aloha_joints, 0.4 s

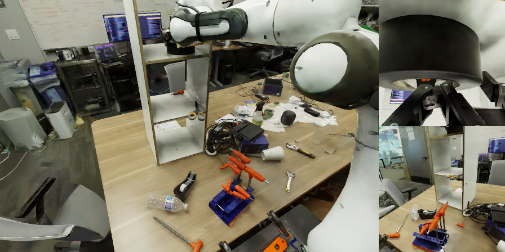R joints -14 22 23 -77 -13 148 6, 843 60 658, 77 6 -64, -8 100 0, 37. Camera 28 368 832, 73 -36 -59, -44 -90 0
[-0.249, 0.386, 0.398, -1.343, -0.235, 2.592, 0.112, 0.45]

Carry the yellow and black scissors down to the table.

[-0.241, 0.395, 0.392, -1.330, -0.253, 2.602, 0.134, 0.70]
